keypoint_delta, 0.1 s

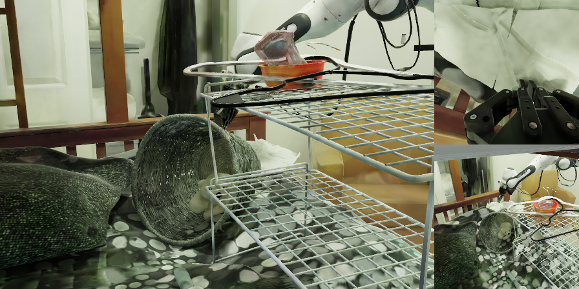R 9 300 1445, -28 95 16, -51 0 -86, 9. Camera 426, 0 23 97, 100 0 0

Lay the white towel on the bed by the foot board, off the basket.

R499499500496501492505501508
